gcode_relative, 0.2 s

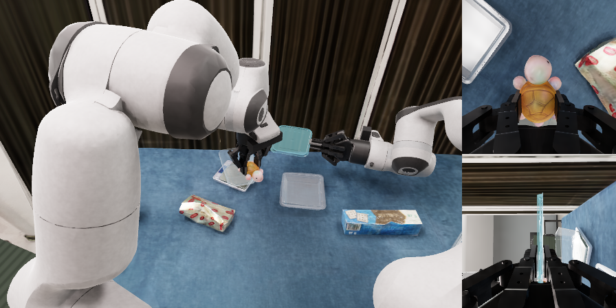R 662 -169 130, 25 97 0, 0 0 -100, 7. L 545 33 135, 2 -3 -100, -56 83 -4, 34. Camera -201 48 824, 76 4 -65, 5 -100 -1

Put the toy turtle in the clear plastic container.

T1 G91 G1 X0.0 Y0.0 Z0.0 A0.0 B0.0 C0.0 S0.0
T2 G91 G1 X37.2 Y20.0 Z-0.6 A0.1 B-0.2 C-6.9 S0.4
